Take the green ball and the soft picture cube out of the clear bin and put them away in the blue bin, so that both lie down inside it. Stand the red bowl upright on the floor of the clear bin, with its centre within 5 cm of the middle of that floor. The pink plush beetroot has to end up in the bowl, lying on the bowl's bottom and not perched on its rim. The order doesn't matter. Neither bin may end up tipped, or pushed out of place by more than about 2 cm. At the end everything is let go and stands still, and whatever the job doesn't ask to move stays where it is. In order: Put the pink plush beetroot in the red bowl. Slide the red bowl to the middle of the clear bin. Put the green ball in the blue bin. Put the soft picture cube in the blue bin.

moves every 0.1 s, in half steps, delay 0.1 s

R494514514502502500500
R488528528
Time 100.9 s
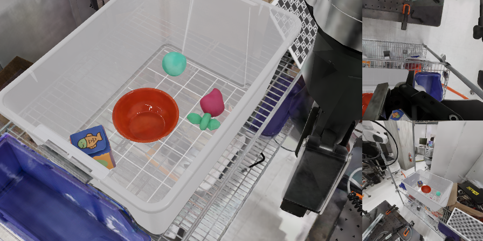C555 R531590295492598480456478413088e647520264

R479546548506504500500
R473562568508506500500
R473566572508506500500
R471566578508506498500
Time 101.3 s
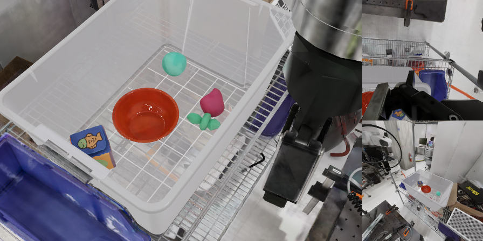C555 R527597302492598482454480414088e643519266

R471564582510506500500
R469560586510504500500
R477540564508502500500
R475534568508502500500
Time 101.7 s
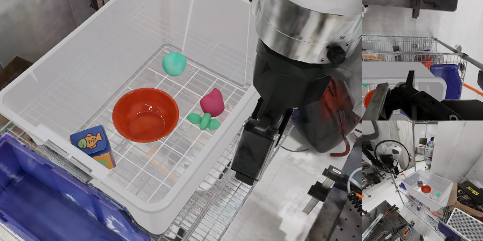C555 R523606312492599485450483415088e636519270

R469528576510502500500
R463530588512504500500
R469524570508502500500
R465524574508502500500
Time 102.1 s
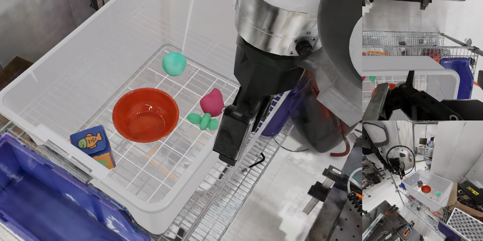C555 R520610320492599489448486415088e630519274

R463520582508504500500
R459520594510504500500
R467514576508504500500
R463512578508504500500
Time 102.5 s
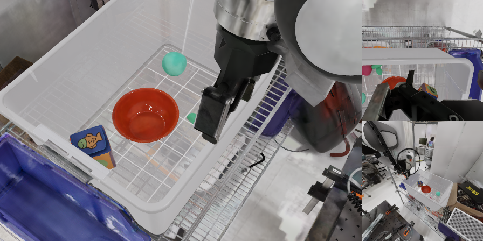C555 R515614331492599492446489417088e623520279

R461510582508504500500
R457506594510504500500
R465506576508504498500
R463506580508504498500
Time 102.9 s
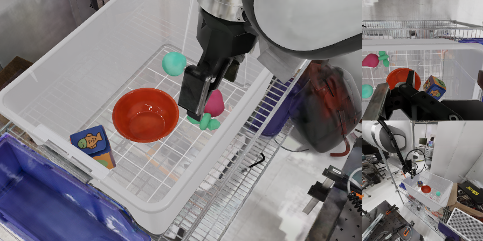C555 R511615342492600496444492417088e617522284

R461504584508504498500
R457502596510506498500
R467500576508506498500
R467502576506506498500
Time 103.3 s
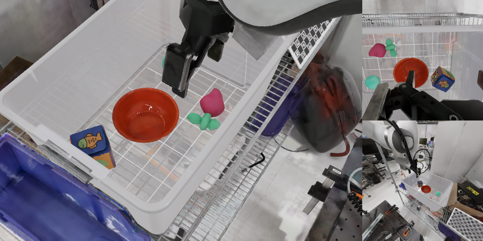C555 R506615352492600499443495418088e610525289

R469502570506506498500
R473500568506506496500
R477500564506506496500
R483500552504506496500
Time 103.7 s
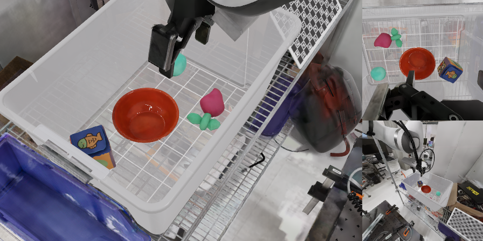C555 R501616360491600502441496419088e606527293

R486500542504504496500
R492498536502504494500
R494498530502504494500
R496498528502504494500
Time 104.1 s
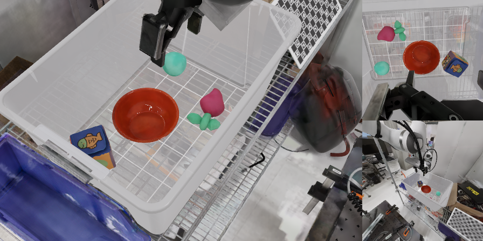C555 R498616366491600504440498420088e602530296

R498498528502504496500
R498498528502504496500
R500498526502504496500
R502498520502502494500
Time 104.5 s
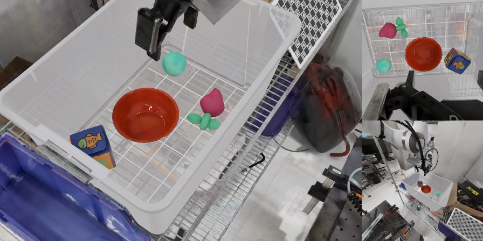C555 R497616369491599505440498420088e600531297

R504500514502502494500
R506500510
R508498508
R508498506
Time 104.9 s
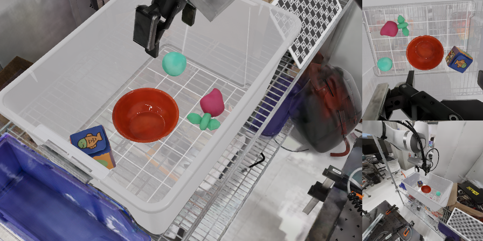C555 R496616370491599505440499420088e599532298

R508498506
R506498506
R504500504
hold
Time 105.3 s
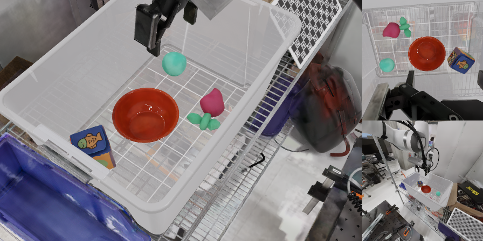C555 R497616371493600506439500421088e599532298

hold
hold
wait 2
R506516510498510500494
R512534522498518498494
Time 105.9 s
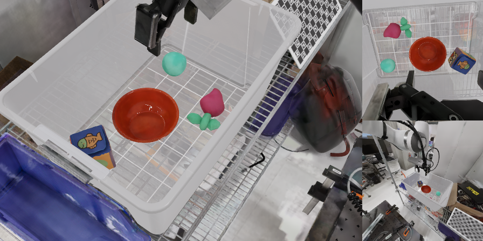C555 R498616371494600506438500422087e598533299

R518556536496530496500
R520572544496538496500
R514566540496534496500
R510568544498534498500
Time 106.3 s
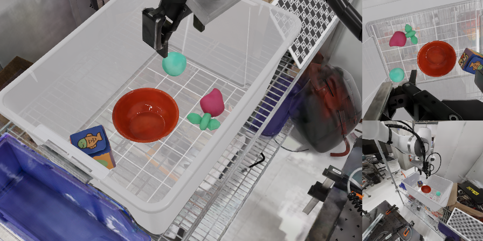C555 R502625376499600504426502433082e596535301

R509568546498538498500
R504560542500534500500
R505566546500536500500
R505570550498540502500
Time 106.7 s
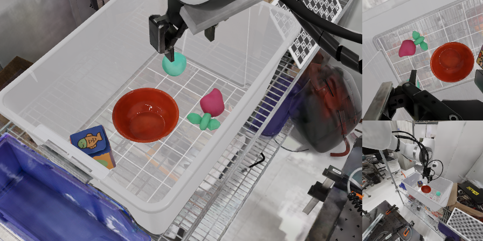C555 R506634382503600503415504447082e593539305

R502562544498536502500
R503568548498538502500
R503572548498540502500
R498564542498536504500
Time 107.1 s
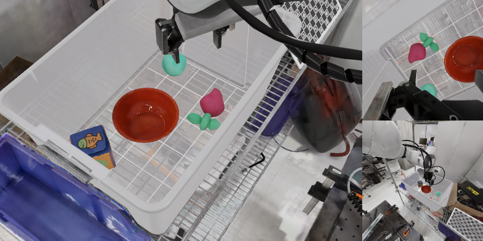C555 R509643388507600501408507462082e590544309

R500570542498538504500
R500574544498540504500
R500566540498536504500
R502572538498538504500
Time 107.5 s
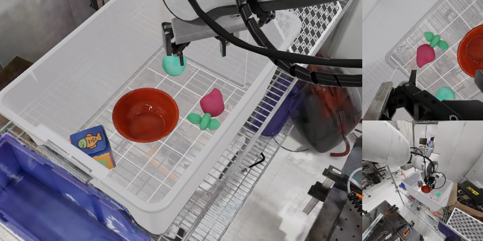C555 R513654394510600499402509483082e586551313

R502578536498540504500
R500570530500536506500
R502578528500538506500
R506582524500540506500
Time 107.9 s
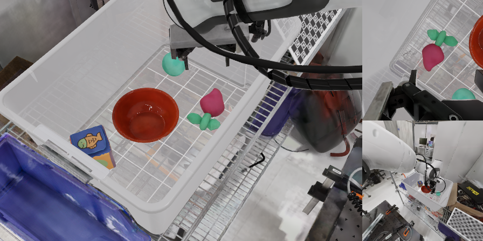C555 R516665398511599496401511501082e584557317

R506576520500538506500
R506574516502536508500
R504566512502532508500
R504558506502528508500
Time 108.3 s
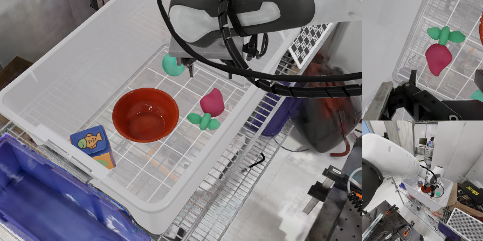C555 R518675400510599494402511517082e582562320

R504550502502524508500
R504540500502520508500
R504532498500518508500
R504526496500516508500
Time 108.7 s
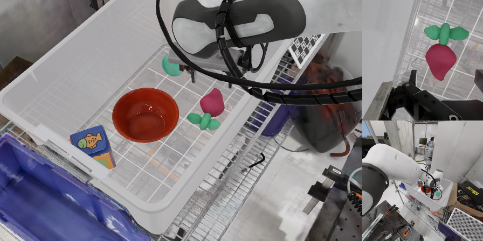C555 R520683401509599494405511528082e581565321

R504522496500514508500
R504522496502512508500
R504522496502512506500
R506522494502512506500
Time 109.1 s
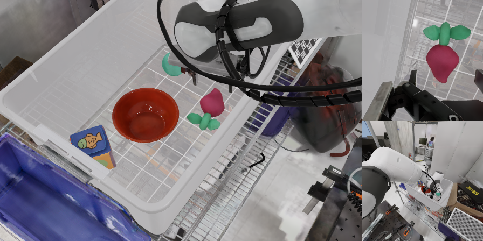C555 R520686402509599494406510532082e581566321

R504518494502510506500
R502512494500506506500
R500508494500504506500
R498504494500504508500
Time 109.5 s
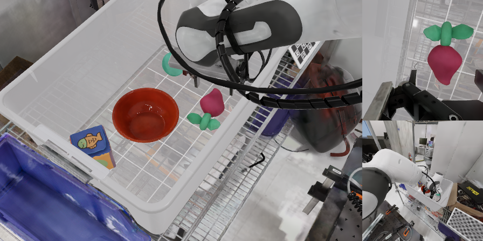C555 R521688401509599493407510535082e581567322

R498504496502504508500
R498504496502504508500
R502502494
R504498492
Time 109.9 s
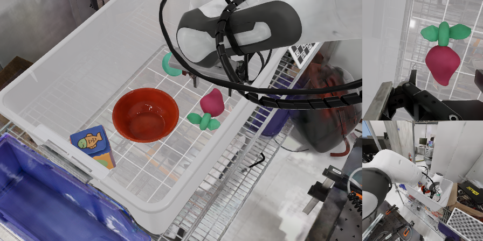C555 R521689402506600494407508537082e581567322

R504492492
R502490494
R500490494
R500494496
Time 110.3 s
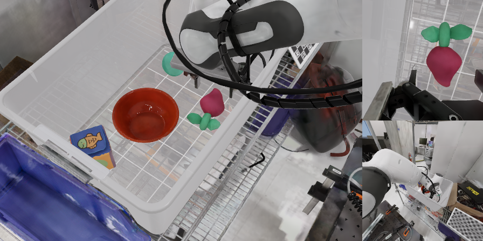C555 R521688401505600494408507538082e581566321

hold
hold
R500504502
R500502504
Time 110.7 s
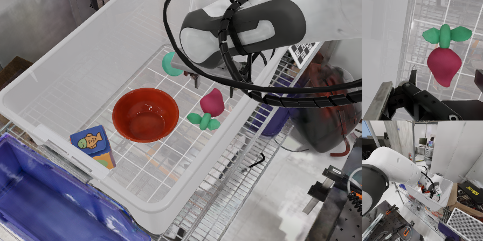C555 R521688400505600494407507537082e581565321

R498502504
R498502504
R498502502
R498502502
R496516502
R496528504
R496548504
R496562506
R494554506
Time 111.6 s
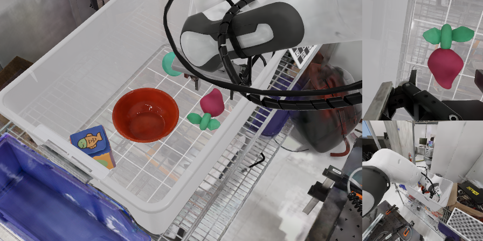C555 R522691400505600494407507537082e581566321

R490552508
R486544510
R484538510
R484534510
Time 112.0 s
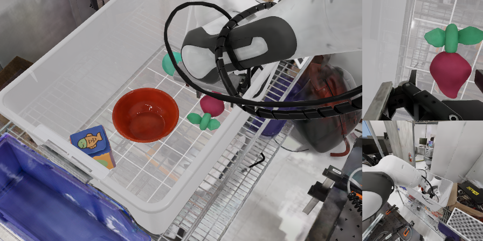C555 R522698400506600494407507537082e579570322

R484526510
R484526508
R486524508
R486526508
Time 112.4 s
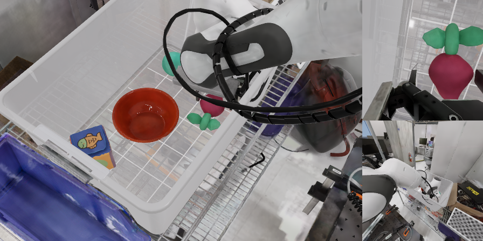C555 R522701400506600495407508537082e579572323

R486528508
R486524508
R486522508
R486516508498500502460
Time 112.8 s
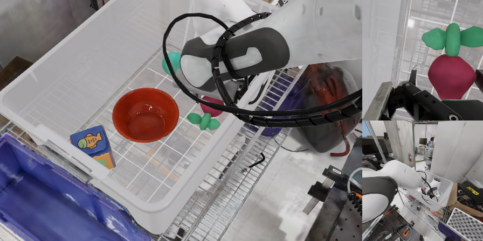C555 R522703400506600495407508537082e578574323

R486512508498500502460
R486510506498500502460
R488510506498500502460
R490510504498500502460
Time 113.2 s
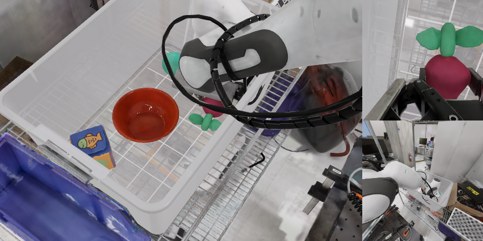C555 R521704401506600495407507537054e578575324

R494510502496500500460
R498508500496500500460
R502506498498500498460
R502504498
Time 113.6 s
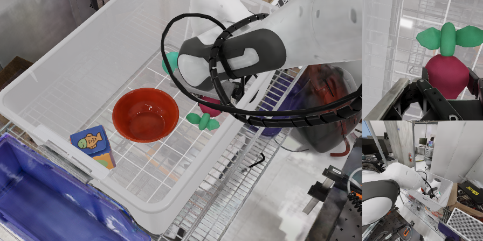C555 R520704402505600494407507537054e578576324

R502504496
R504504496
R504504496
R504504496
R504504496
R504504496
R504504496
R504504496
R504504498
R504504498
R504504498
R504504498
R504504498
R504504498
R504504498
R504504498
R504486498
R504468498
R500432500498500502490
R496398502496500506490
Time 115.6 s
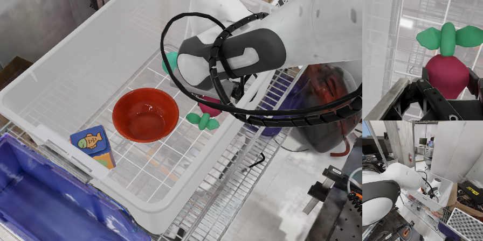C555 R520704402505600494407507537054e578576324

R474368502492500512490
R454348501490500518490
R432372489488502520490
R418406479490502520490
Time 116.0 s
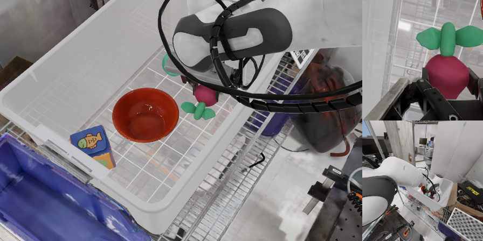C555 R514689402500600491407503536054e580572324

R416442475492502516490
R412468473492504514490
R408480477494506512490
R408484481496508512490
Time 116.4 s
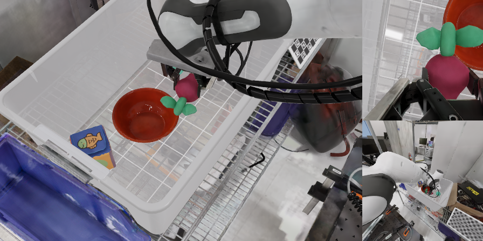C555 R502685397494599487406498535054e579572323

R410486485496508510490
R418484487496508508490
R428482491498508508490
R438480497498508508490
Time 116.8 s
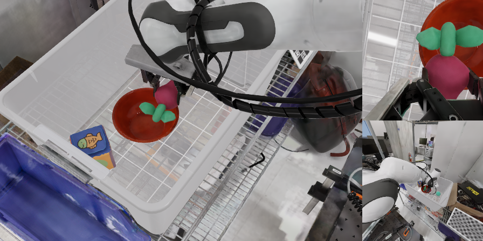C555 R492686394490599486407496536054e577578323

R450478499498508506490
R458476500498508506490
R464474500498506506490
R468474498498506506490
